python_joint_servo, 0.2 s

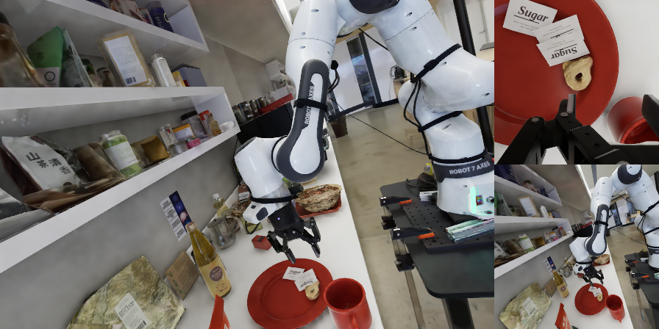R joints 23 16 4 -132 2 142 -65, 440 239 125, -11 -1 -99, -99 -3 11, 66. Camera 250 782 531, 40 -89 -19, -87 -31 -37
arm.servo_j([0.407, 0.285, 0.071, -2.297, 0.028, 2.470, -1.141])
arm.gripper.move(0.066)

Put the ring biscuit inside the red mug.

arm.servo_j([0.374, 0.449, 0.068, -2.183, 0.041, 2.476, -1.202])
